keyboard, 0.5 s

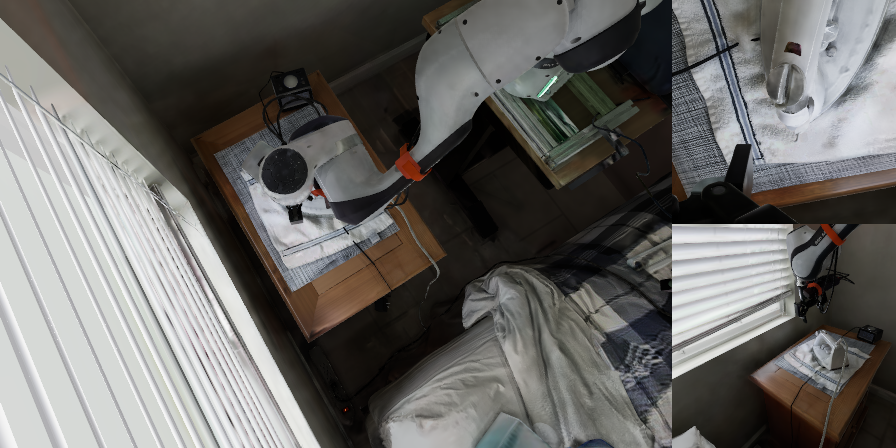R -95 937 328, -5 97 25, 16 25 -95, 87. Camera 1144, 0 97 26, 100 0 0

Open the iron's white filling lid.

> d1
